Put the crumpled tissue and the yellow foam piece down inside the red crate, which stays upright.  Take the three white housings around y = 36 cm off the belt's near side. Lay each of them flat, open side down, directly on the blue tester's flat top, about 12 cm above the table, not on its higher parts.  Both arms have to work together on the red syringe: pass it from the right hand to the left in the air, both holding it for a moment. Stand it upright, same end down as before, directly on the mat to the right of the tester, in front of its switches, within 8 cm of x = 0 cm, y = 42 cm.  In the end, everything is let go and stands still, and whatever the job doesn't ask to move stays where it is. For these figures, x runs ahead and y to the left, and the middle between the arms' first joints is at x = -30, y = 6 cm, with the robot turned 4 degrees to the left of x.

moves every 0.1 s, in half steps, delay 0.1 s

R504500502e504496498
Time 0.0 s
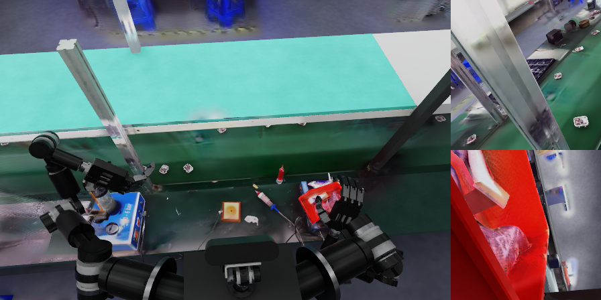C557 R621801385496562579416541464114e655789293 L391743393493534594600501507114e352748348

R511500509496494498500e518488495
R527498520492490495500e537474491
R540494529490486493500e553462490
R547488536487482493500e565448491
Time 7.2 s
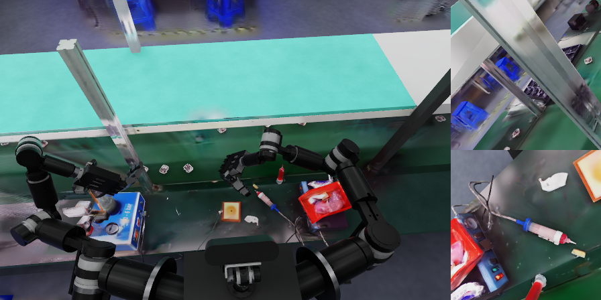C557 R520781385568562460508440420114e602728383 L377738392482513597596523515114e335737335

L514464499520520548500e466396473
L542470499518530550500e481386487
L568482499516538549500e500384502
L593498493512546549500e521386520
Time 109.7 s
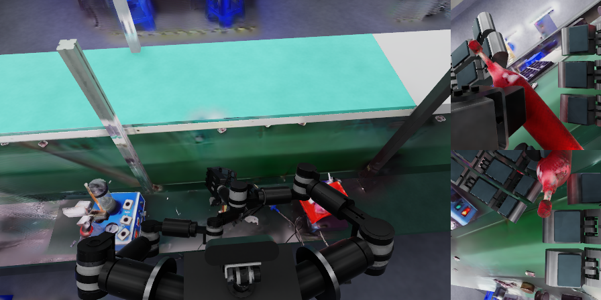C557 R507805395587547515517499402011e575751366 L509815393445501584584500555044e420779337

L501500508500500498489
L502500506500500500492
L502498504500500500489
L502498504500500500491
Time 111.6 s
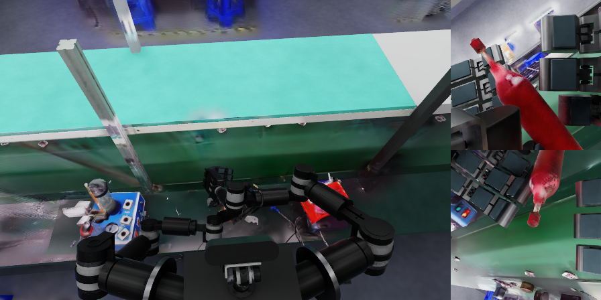C557 R502804393587547515517500401054e570750364 L509815395445501584584500555010e419778337

R455490489
R467492491
R482496497
R494498498e497508492
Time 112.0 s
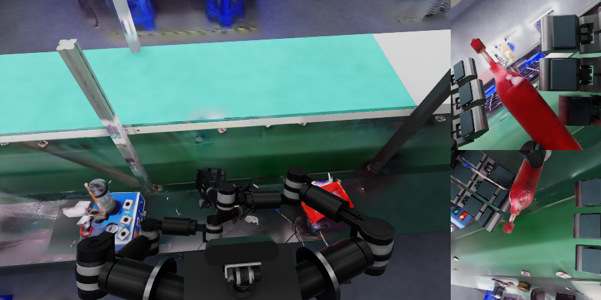C557 R495803391587547515517500402055e564748360 L509815395445501584584500555010e420778337

Re500510496
hold
hold
hold
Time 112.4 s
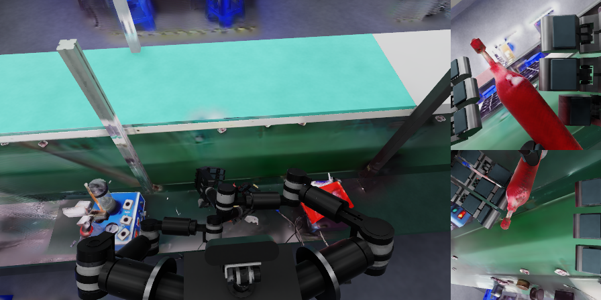C557 R495802392587547516517501402055e564749359 L509815395445501584584500555010e419778337

R503506510500500506500 L499500484502500498500
R507512519499500510500 L501498466506498494500
R515524533499504518500 L499498440511498489500
R521530544498506528500 L494496419513498485500
R532538551498510532496 L477498410513498485500
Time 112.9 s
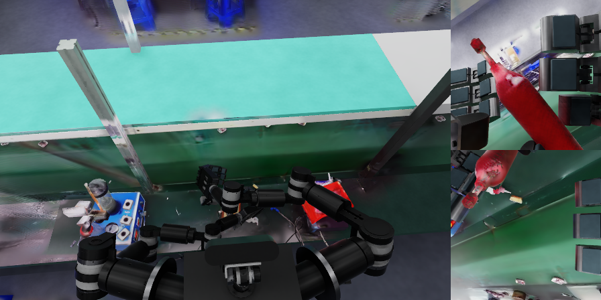C557 R496806396581557514516501401055e571752363 L509814386444500583582491556010e417783330

R536544551498512532500 L459498411515496485500
R541546545498518532500 L430502422513494487500
R545546540498522530500 L411502433509496489500e409526451
R548546530500524526496 L394506450505494492500e398512466
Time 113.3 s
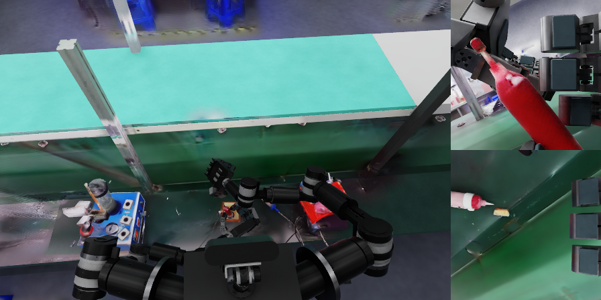C557 R503814405566575504504501400050e587760367 L499814369441499581579477557010e405792316

R548544524500526524500 L386506465504492494500
R547540518502528520500 L381510477500492496500
R547536516503530518500 L381510485498492500500
R547532514505534518500 L378512493496490502500
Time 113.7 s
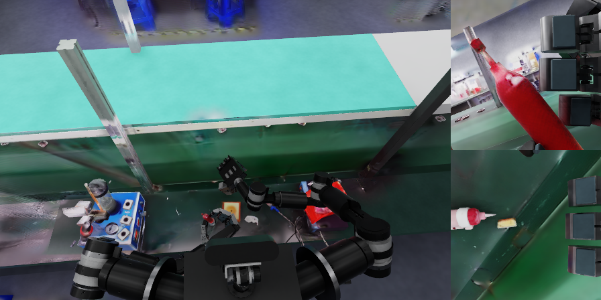C557 R512823410550586492484501401044e596769364 L475815362437500578575473561010e383793309

R549530514507540519500 L378512499496488504500
R549528514509544519500 L381514505493488508500
R551526514511546519500 L385516509491486507500e420458500
R551522516513548519500 L393516514489484509500e435460505
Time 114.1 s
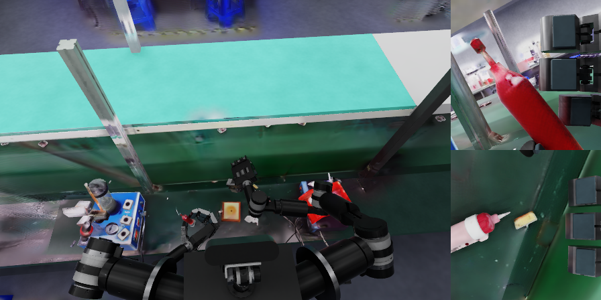C557 R524830413530594484451501413044e596776356 L447818362429502571569479570010e363786306

R551520516515552517500 L400516518487484513500
R547514518517554517500 L414518519485484513500
R543510517517552517500 L424518520485484513500
R537506515515544515500 L442522518489486511500
